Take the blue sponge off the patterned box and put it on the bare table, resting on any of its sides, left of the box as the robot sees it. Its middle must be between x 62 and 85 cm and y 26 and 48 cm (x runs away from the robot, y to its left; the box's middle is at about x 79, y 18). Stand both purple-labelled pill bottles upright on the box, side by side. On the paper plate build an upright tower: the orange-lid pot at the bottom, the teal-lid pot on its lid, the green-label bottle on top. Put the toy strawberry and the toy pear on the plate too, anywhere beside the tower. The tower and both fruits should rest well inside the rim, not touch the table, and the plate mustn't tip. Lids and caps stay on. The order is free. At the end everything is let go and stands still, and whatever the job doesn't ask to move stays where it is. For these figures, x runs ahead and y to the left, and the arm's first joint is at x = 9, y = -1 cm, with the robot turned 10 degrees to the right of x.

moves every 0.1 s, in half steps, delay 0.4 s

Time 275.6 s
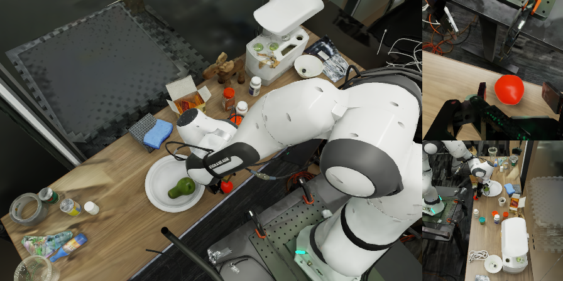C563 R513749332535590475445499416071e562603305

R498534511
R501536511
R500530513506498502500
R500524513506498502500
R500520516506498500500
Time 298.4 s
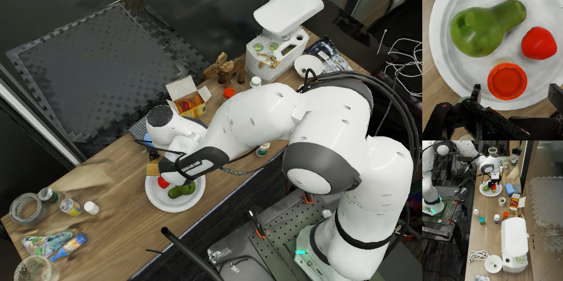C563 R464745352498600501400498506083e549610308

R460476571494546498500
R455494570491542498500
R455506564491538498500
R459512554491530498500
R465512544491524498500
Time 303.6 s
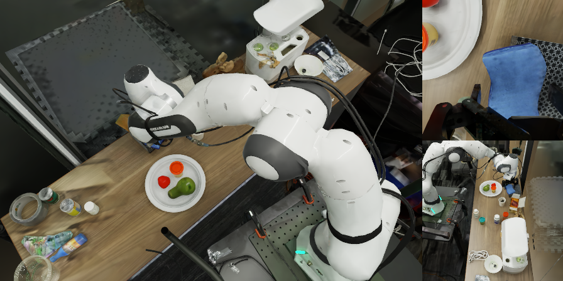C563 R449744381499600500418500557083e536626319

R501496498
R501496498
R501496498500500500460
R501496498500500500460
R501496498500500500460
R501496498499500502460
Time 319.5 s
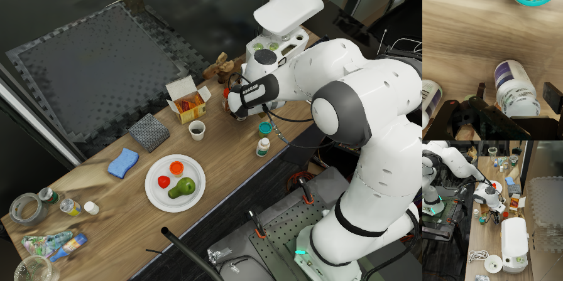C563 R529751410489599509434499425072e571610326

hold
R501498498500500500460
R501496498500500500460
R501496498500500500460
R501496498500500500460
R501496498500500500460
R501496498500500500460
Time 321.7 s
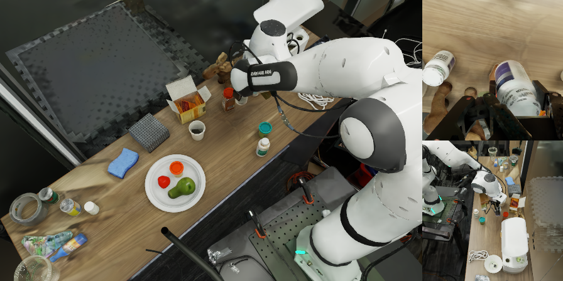C563 R526720411486599510435499424047e577601310

R414472484497508495490
R414480486497508495490
R411486489498508493490
R409494492498508493490
R406500493498508493490
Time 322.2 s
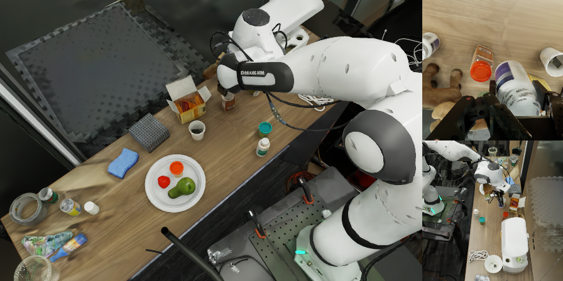C563 R511711407486598510434498425047e576600306

R405504494495510493490
R403506496495510493490
R405510497497510495490
R403512499498508493490
R403516496498508493490
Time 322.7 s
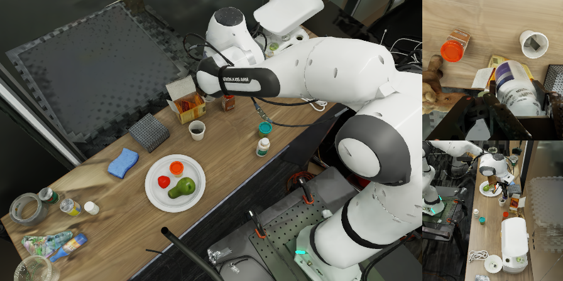C563 R494707403486598510432498427047e572602308

R403518496498510493490
R402522494498510493490
R403526496498510493490
R403530496498510493490
R403534496499510492490
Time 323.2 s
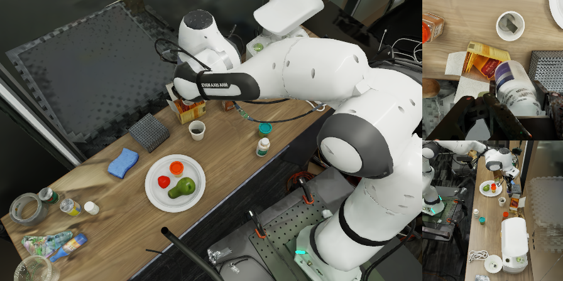C563 R476707399486599510430497429047e565605312

R405538497499508492490
R405542497501508493490
R408550497501508493490
R410554497501510493490
R415564498501510493490
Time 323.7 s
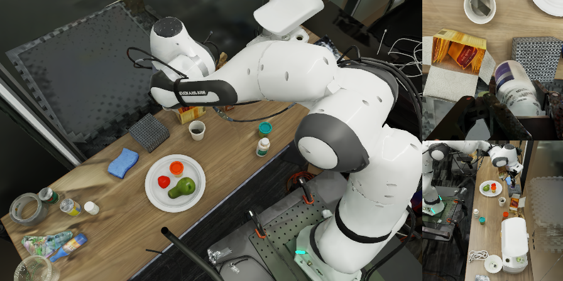C563 R458710396486599509428497431047e556611317

R419570499501510493490
R444556504501508493490
R457560507502506491490
R468558509502506491490
R474556509504506493490
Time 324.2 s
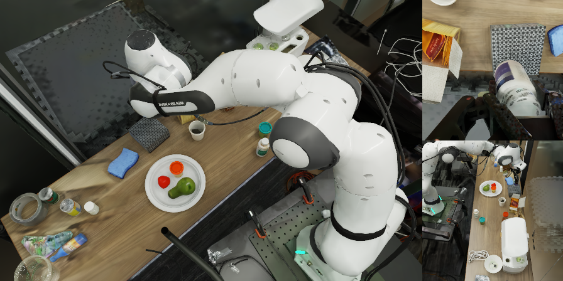C563 R442718392486599509426496432047e546619321

R479550509504506493490
R487546509504506493490
R491542511505506494490
R494538510505506494490
R495536512507506495490
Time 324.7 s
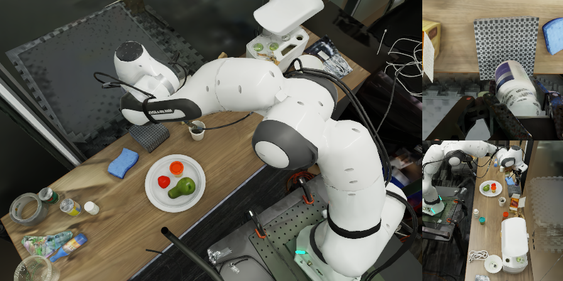C563 R436727391487599508426495433047e540626324

R494534510507504495490
R494536510507504495490
R494536510507504495490
R492532512507504495490
R492526512507504495490
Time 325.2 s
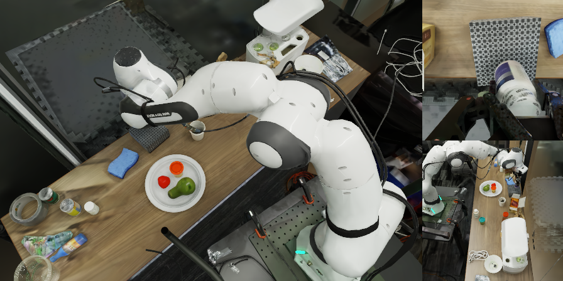C563 R435731391488599507425496434047e538629325

R492520512508504497490
R495516512508506497490
R496516510508506497490
R496516510507504495490
R496514507505504497490
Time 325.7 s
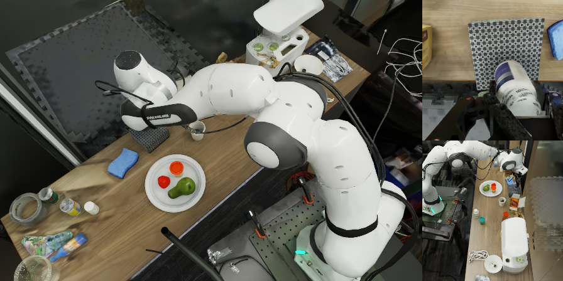C563 R435734391488599507426496433047e537630326

R496512505
R497506503
hold
hold
hold
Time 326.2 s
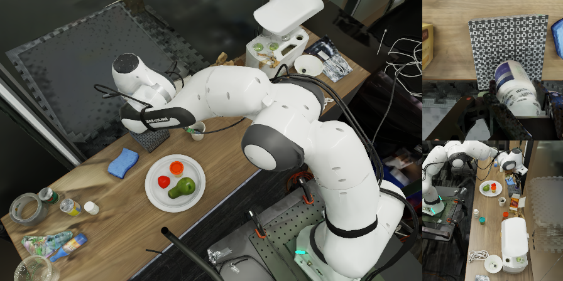C563 R434736392490599510424499435047e536631325

hold
hold
hold
R501498498500498500536
R501498498500498500536
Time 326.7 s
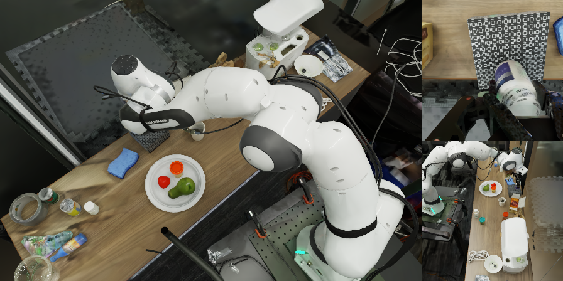C563 R434736393490599511424500435047e535632325

R501498498500498500536
R501498498499498502529
R504484495499498502520
R507470492499498502511
R512446489
R517428483
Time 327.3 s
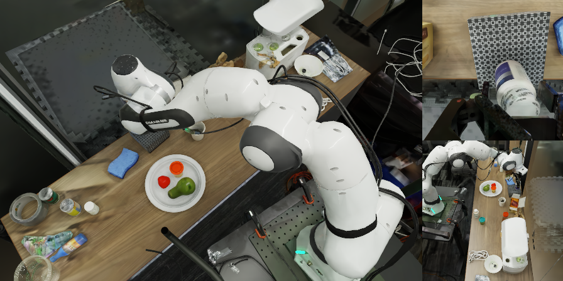C563 R434736393490599511424500435071e536631325

R538416483498502499500
R558412482497504497500
R586424487498508496490
R602438493498512496490
R616456497498514496492
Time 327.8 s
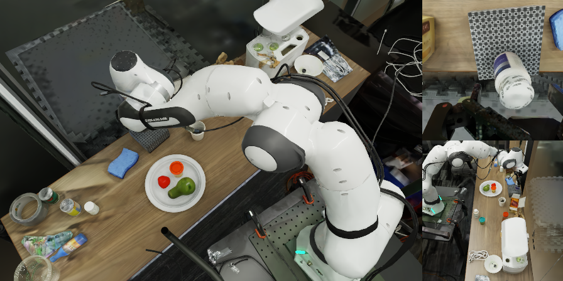C563 R433728394488598513424499435083e538628324

R622468502498516499500
R621480507500518500500
R618486510502520501500
R614492511503520503500
R611494512505520504500
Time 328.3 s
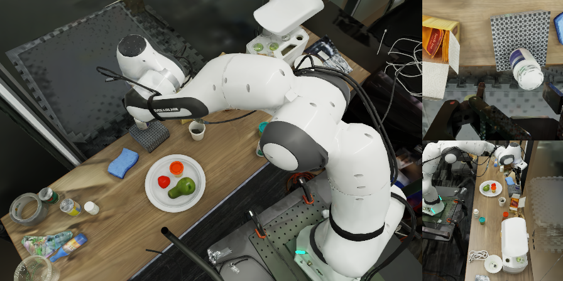C563 R445717397490598516420501439072e546619320

R610496513505522504500
R610498513505522504500
R609500515507522504500
R606502518507522504500
R606506518507522504500
